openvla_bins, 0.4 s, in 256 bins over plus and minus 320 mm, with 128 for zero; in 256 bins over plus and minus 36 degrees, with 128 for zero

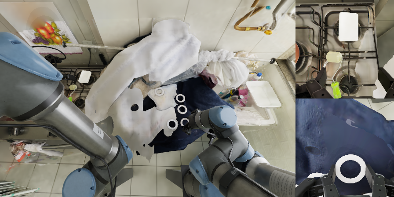R 214 137 723, -13 26 96, -53 80 -29, 55. L -526 -122 854, 2 10 99, 100 2 -2, 88. Camera 901, -1 -47 -88

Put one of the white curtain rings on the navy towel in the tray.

128 128 127 128 128 128 134 128 128 128 128 128 128 255
